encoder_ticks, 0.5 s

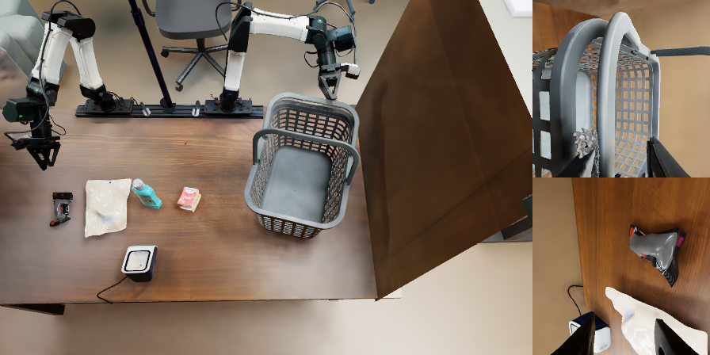R joints -25 71 39 -9 -20 73, 345 -343 162, 78 2 -62, -62 -1 -78, 37. L joints 87 100 94 -57 67 -21, 178 622 318, 93 13 -34, 35 -8 93, 32. Camera 919 392 1192, -45 1 -89, 0 100 1
1765,2860,2494,1940,1817,2874,37,3032,3188,3117,1398,2807,1805,32

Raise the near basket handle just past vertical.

1765,2860,2494,1940,1817,2874,38,3004,3187,3113,1397,2757,1798,31
